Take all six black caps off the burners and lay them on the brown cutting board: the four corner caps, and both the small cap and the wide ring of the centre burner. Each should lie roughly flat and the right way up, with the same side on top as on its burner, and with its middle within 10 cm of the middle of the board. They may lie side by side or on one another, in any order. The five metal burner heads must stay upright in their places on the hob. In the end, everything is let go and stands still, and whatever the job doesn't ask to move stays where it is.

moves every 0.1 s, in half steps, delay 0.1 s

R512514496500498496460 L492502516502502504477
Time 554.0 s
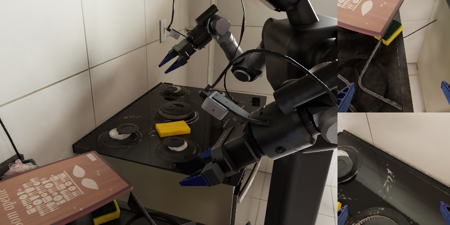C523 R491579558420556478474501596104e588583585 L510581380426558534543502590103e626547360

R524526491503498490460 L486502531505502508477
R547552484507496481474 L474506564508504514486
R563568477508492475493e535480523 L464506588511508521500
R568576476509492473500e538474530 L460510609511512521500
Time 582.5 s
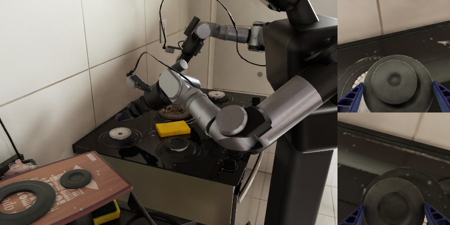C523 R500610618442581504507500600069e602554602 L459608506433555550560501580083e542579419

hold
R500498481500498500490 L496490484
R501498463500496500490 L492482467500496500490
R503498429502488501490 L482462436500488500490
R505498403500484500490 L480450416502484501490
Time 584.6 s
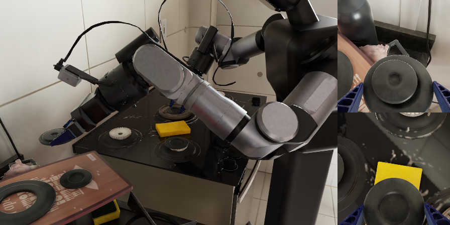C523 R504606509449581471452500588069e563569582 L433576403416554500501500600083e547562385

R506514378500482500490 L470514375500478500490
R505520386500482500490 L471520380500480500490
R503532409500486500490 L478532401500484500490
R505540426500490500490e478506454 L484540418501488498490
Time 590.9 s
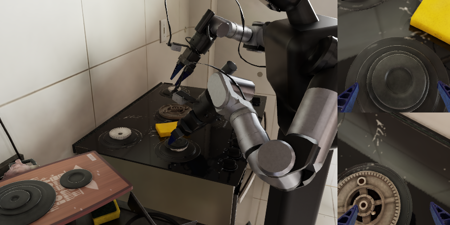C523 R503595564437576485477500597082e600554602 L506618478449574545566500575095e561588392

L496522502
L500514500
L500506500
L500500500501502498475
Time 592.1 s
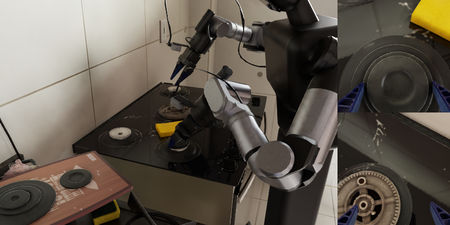C523 R503595564437576485477500597082e600554602 L505620479451575545567499575081e560588393

L495440501
L495446501
L495456501
L497476501
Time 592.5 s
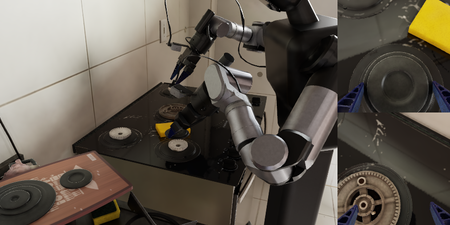C523 R503595564437576485477500597082e600554602 L505611479451575545567499575081e556585394

L497488501
L500496500
L499496502
hold
L497496501
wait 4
L490488485500496500490
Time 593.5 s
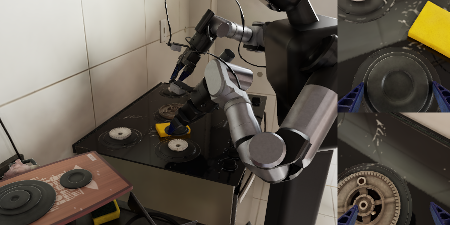C523 R503595564437576485477500597082e600554602 L505609479450574545567500575081e555584394

L481478470500492500490
L461456440499484502490
L448440420499478502490
L435428405501472503490e484438453
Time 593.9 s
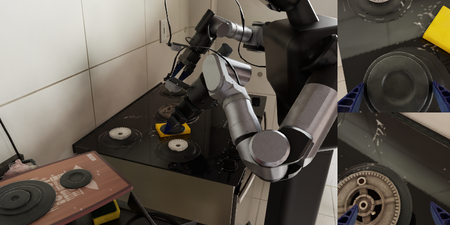C523 R503595564437576485477500597082e600554602 L500603471447575540560500580081e554580391

L434430400500470500490e486428450
L430432395499470502490
L430436395499470502490
L430446391500470500490
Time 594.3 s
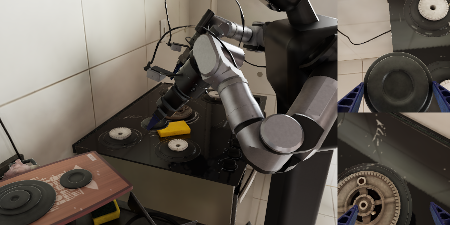C523 R503595564437576485477500597082e600554602 L486589450439574528543500591081e552568383

L429452388500470500490e506440462
L427466384500468500490e508442463
L425472383499470502490
L427488384500470500490
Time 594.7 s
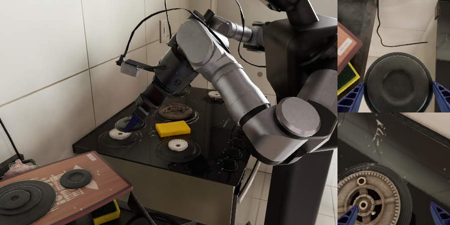C523 R503595564437576485477500597082e600554602 L472580428434574515522500598081e552558377

L425490380500468500490
L428504382501470498490
L431512386500472500490
L443530405500476500490
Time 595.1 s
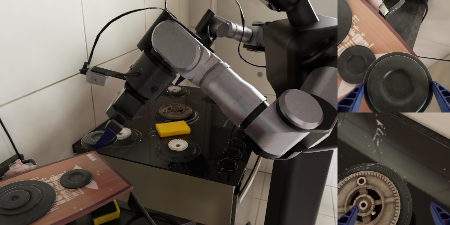C523 R503595564437576485477500597082e600554602 L456579404433574501501500600081e552555376

L453540423501480498490
L472550453499490497490
L485552475
L496544491
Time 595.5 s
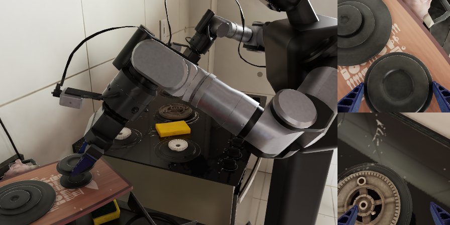C523 R503595564437576485477500597082e600554602 L448586391433574493490500600082e550556378

L503532495
L501514498
L500508500
L500502500
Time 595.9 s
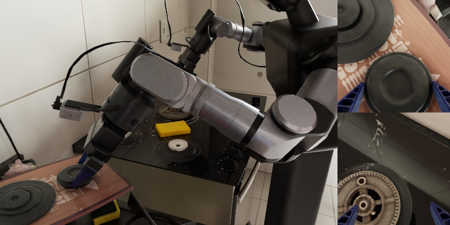C523 R503595564437576485477500597082e600554602 L448591390433574493490500599082e551558378

hold
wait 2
L501502498500500500514
L501502498500500500514
L501502498500500500511
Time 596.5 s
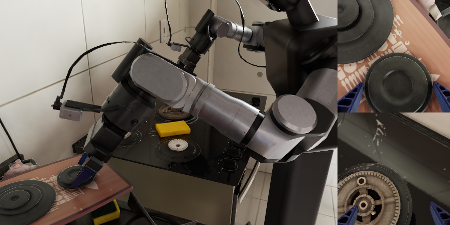C523 R503595564437576485477500597082e600554602 L448591390433574493490500600088e551558378

hold
hold
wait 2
L500482500
L500464500
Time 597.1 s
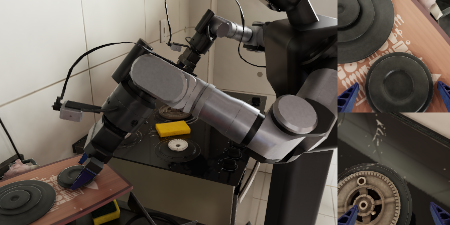C523 R503595564437576485477500597082e600554602 L448591390433574493490500600094e551557377

L509434501
L522416502
L532408505
L540414507
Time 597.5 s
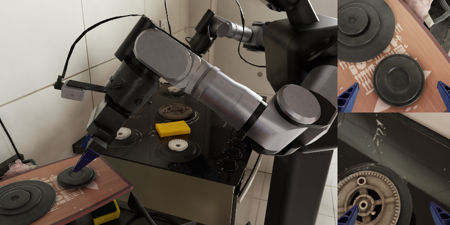C523 R503595564437576485477500597082e600554602 L451578390434575493490500599094e551552376

L541430506
L538442506
L529460506
L521468503
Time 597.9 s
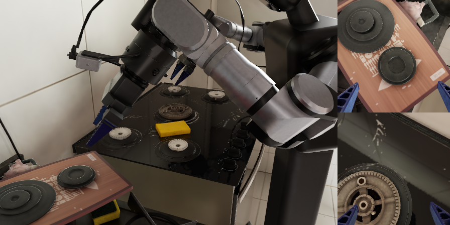C523 R503595564437576485477500597082e600554602 L459566391433574493490500599094e553546373

L511484502e509478489
L502492501e508482491
hold
hold
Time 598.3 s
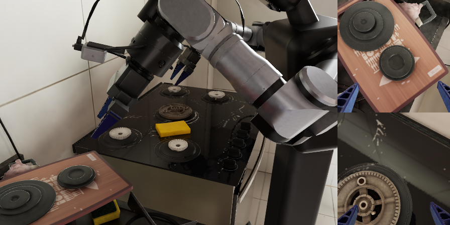C523 R503595564437576485477500597082e600554602 L461563391433574493490500600094e554543372

hold
hold
hold
hold
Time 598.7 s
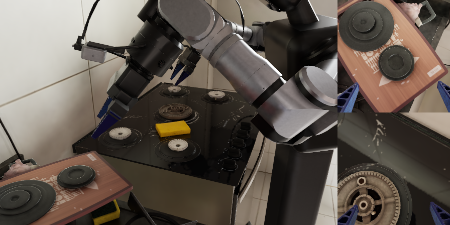C523 R503595564437576485477500597082e600554602 L461563391433574493490500600094e554543372

hold
hold
hold
hold
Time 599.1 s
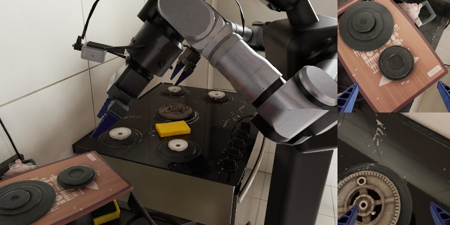C523 R503595564437576485477500597082e600554602 L461563391433574493490500600094e554543372

hold
hold
hold
hold
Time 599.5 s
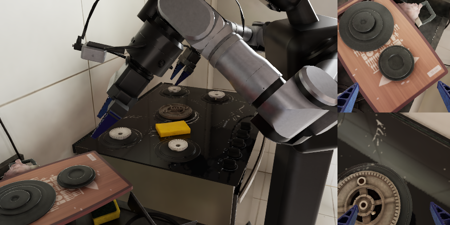C523 R503595564437576485477500597082e600554602 L461563391433574493490500600094e554543372

done
